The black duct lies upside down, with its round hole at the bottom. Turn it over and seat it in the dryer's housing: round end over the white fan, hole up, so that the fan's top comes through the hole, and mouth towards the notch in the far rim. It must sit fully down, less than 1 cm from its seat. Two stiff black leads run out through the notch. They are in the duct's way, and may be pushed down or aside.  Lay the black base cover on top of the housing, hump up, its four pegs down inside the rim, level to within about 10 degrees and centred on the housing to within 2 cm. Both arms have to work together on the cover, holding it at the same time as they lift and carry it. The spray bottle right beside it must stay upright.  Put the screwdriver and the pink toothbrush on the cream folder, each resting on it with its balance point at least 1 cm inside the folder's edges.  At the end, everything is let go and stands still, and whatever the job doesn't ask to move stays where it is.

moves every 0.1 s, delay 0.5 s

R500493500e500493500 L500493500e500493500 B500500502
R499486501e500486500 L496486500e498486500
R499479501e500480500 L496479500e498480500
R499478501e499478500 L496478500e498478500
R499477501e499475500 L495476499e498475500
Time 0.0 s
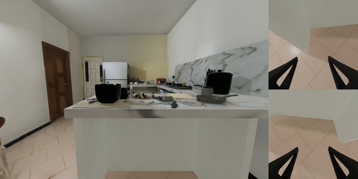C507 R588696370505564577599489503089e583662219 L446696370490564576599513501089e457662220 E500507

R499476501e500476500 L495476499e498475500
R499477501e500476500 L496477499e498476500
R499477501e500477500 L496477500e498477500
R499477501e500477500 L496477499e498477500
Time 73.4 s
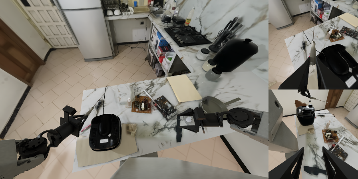C555 R556619284418556511512499599054e675550209 L435624295527564572594501465018e360512207 E500556

L546495558497504500490e505605538
L547496554496504500490e511604540
L548499548495503500490e517604540
L541499540496503500490e518589535
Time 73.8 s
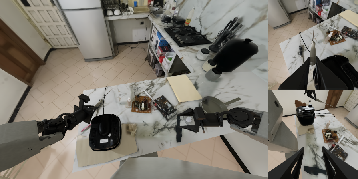C555 R556619284418556511512499599054e675550209 L443626307527568568593501462018e356533213 E500556

L553500548495504500490e532607548
L568501554497506499490e545615558
L582503559498508498490e558617569
L599504560500511497490e568614578
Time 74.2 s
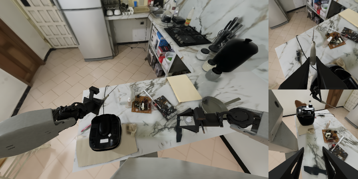C555 R556619284418556511512499599054e675550209 L451627318528570565592501460018e355553219 E500556

L613505561502513496490e578609586
L628506557504515496490e587602591
L641507554505516496490e594594596
L652507550506517496490e601585599
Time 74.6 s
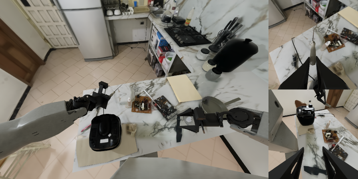C555 R556619284418556511512499599054e675550209 L460629326529573562591500457018e360573227 E500556

L662507546507519495490e607575602
L670507543507520495490e612566603
L676507539508520495490e617556603
L682507537508521495490e622547602
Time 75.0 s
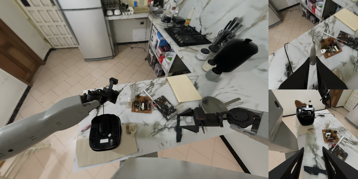C555 R556619284418556511512499599054e675550209 L474632335534572560588498453018e369591238 E500556

L685507534509521495490e626538600
L688507532509521495490e629530597
L690508530509522495490e633522593
L691508528509522495490e636515589
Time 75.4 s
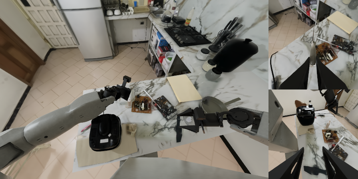C555 R556619284418556511512499599054e675550209 L494635342540570559584496446018e382605251 E500556

L691508527510522495490e639509583
L691508526510522495490e641503577
L690509525510522495490e644498570
L687514525510522495490e645494562
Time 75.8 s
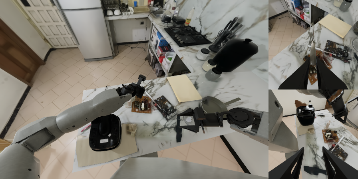C555 R556619284418556511512499599054e675550209 L518639348547567557579496439018e398613264 E500556

L683519525510522494490e646491554
L673531527509518495490e646491543
L663542529508515496490e647490533
L645550528507513498490e638491523
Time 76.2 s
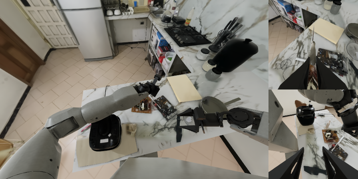C555 R556619284418556511512499599054e675550209 L545642353555564553572496430018e418617277 E500556

L628555527506511498490e630490514
L608552523505509499490e615490509
L590546520505507499490e599490504
L569534514504506500490e577491501
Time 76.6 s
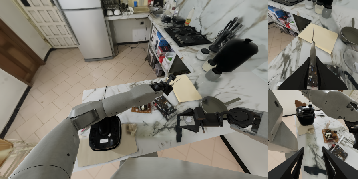C555 R556619284418556511512499599054e675550209 L572647358563560550564496424018e439618286 E500556

L549521509503504500490e555492500
L529508505503502500490e533494500
L512497502
L502494502
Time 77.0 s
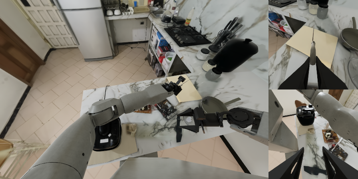C555 R556619284418556511512499599054e675550209 L594658363567558547560497420018e460618290 E500556

L496497506
L497497505
L498496504
L499497503
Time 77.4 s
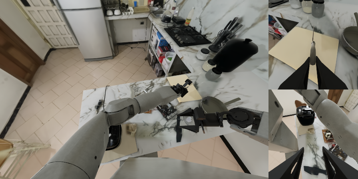C555 R556619284418556511512499599054e675550209 L610666364569557545555499417018e478617290 E500556

L500497501
L500498501
hold
L500498501
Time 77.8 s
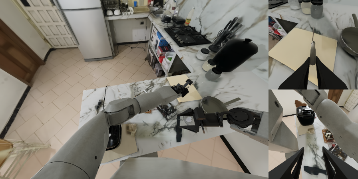C555 R556619284418556511512499599054e675550209 L610665364569556545555499417018e478616290 E500556

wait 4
L500498499
hold
hold
hold
L498510503
L497521505
L496526505
L498526502
L502520498
L505513496
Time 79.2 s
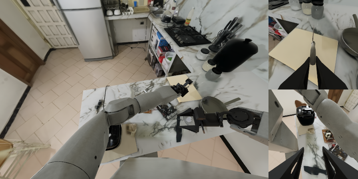C555 R556619284418556511512499599054e675550209 L610665366569556546556500417018e478616290 E500556

L504505496500500500520
L504501495500500500520
L502500496500500500518
L502501496
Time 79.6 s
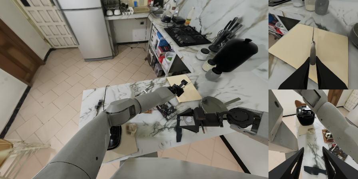C555 R556619284418556511512499599054e675550209 L606675370568556548557501418018e480617289 E500556

L501501497
L501501497
L501500497
L501500498
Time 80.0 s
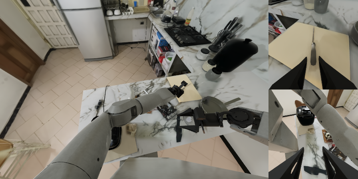C555 R556619284418556511512499599054e675550209 L608677370568556547557501418035e481617288 E500556

hold
hold
L500498500
hold
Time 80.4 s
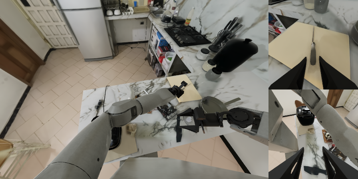C555 R556619284418556511512499599054e675550209 L608677369568556547557500418037e481618288 E500556

hold
hold
hold
hold
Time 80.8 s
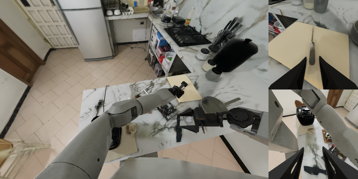C555 R556619284418556511512499599054e675550209 L608677369568556547557500418037e481618288 E500556

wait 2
L500498500
hold
L497488498
L494477496
L491458492
L483447494
L476437494
L473436493
L462445490499499500500e458501498
L452453490498496501500e456505492
L441470488497493502500
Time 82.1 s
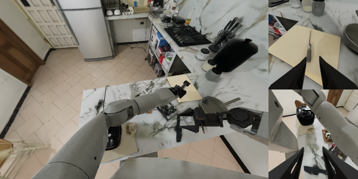C555 R556619284418556511512499599054e675550209 L607667364568556546556500417037e475618289 E500556

L437486484496493504500
L433493486496492503500
L432493487496492503500
L431493489496492503500e446495484
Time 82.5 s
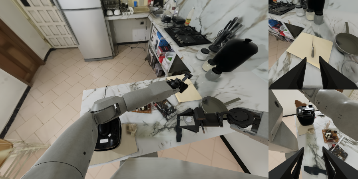C555 R556619284418556511512499599054e675550209 L595642362568556548558500418037e459617291 E500556

L432493488496492503500e444489485
L430490490496492503500
L428487492497491503500
L430491490497491503500e445481480
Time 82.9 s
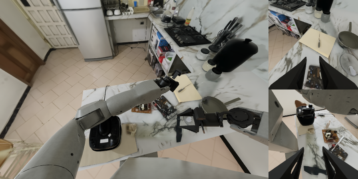C555 R556619284418556511512499599054e675550209 L571634358560560552567499425037e441620285 E500556

L433495485496493503500e444474481
L430491487496492503500e443470479
L422483493497490504500e442466476
L420483492497490504500e442462473
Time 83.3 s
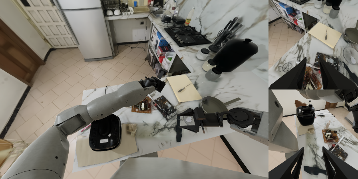C555 R556619284418556511512499599054e675550209 L544630355552565556575497434037e421618279 E500556

L420485489497490504500e442457469
L418486487497489504500e442453464
L414486485496489504500e442448459
L411489480496488504500e442444452
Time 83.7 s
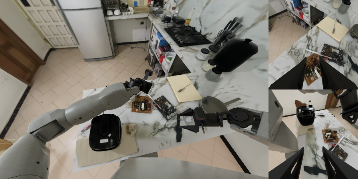C555 R556619284418556511512499599054e675550209 L521629350543570556581497442037e402611271 E500556

L407491476496487504500e443439445
L405496468497492504500e441430432
L402499462498496503500e442419421
L400507452499504502500e443404406
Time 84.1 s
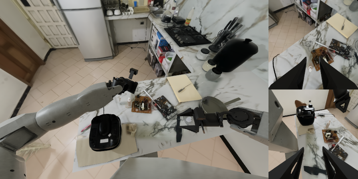C555 R556619284418556511512499599054e675550209 L497626346535574557587497451037e385600262 E500556

L395511444501510501500e448388396
L397514441502513500500e456384396
L405513441501514500500e464389403
L404511439503516500500e472387403
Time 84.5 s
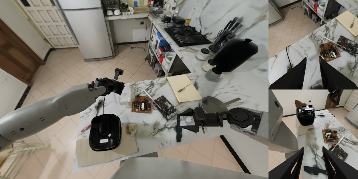C555 R556619284418556511512499599054e675550209 L476624342528576558591499458037e371587251 E500556

L413511440503516500500e479395413
L412521429501519500506e487392415
L425519433501518501506e492404429
L420523426501521501500e498401433
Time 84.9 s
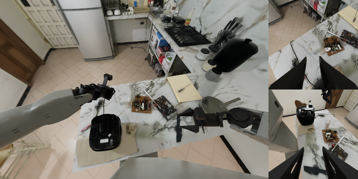C555 R556619284418556511512499599054e675550209 L462627335530577557589498455037e361572237 E500556

L416527421502524501500e503404440
L413532415502525501500e508410448
L417538420502524501500e508427461
L425542426501523501500e507447474
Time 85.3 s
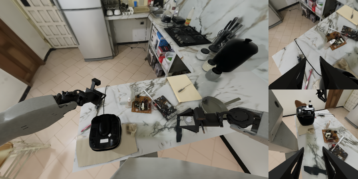C555 R556619284418556511512499599054e675550209 L447629328536573558586498449040e356557222 E500556

L442551442499516502500e503478491
L463555468498504503500
L493546493
L509540500
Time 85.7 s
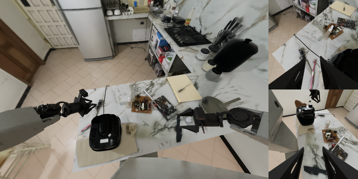C555 R556619284418556511512499599054e675550209 L432635314547570554576499435042e355540210 E500556

L505531500
L501523500
L501511499
L499502501
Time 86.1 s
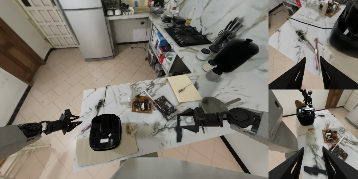C556 R557621281418556511512499599054e676552206 L412657292552572545565501424042e357534202 E500556

L500499500
L500499500
hold
L500498500
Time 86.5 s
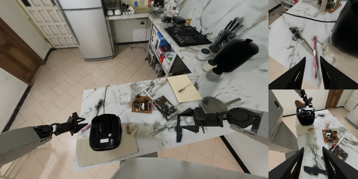C556 R557621281418556511512499599054e676552206 L415668293555571545564500423042e356545206 E500556

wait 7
L503507501
L507515502
L510523502
L515526500
L513522501
L509517502
L507512503
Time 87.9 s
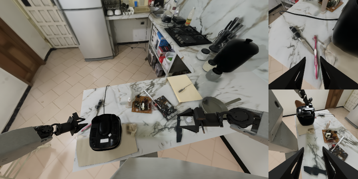C556 R557621281418556511512499599054e676552206 L414670293554571546564501423042e356547207 E500556

L505510502
L503505500500500500460
L501502499500500500460
L500500499499500500473
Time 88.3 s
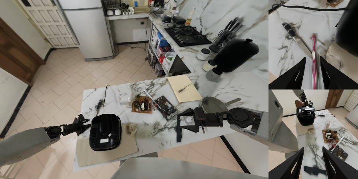C556 R557621281418556511512499599054e676552206 L419679294555570546564501423042e356555210 E500556

L499500500499500500486
L499499500500500500486
L498499500500500500486
hold
